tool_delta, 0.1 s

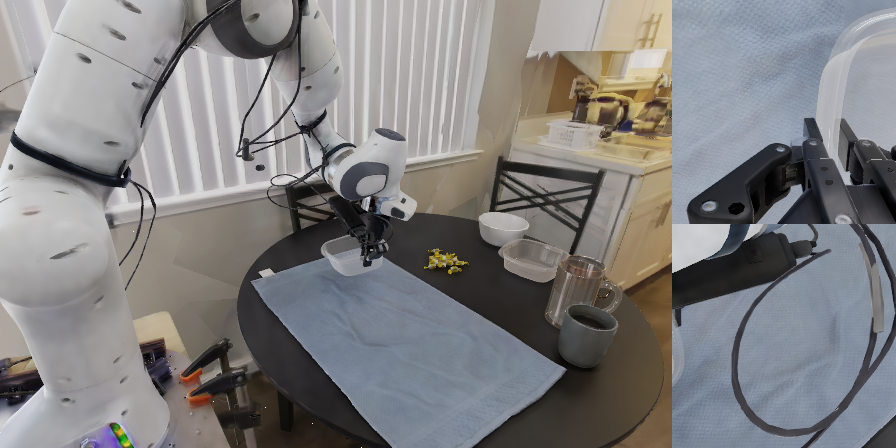R 80 474 856, -10 97 21, -34 -23 91, 17. Camera 582, 0 40 92, 100 -1 0

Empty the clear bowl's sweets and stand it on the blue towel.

R544487541493512508484
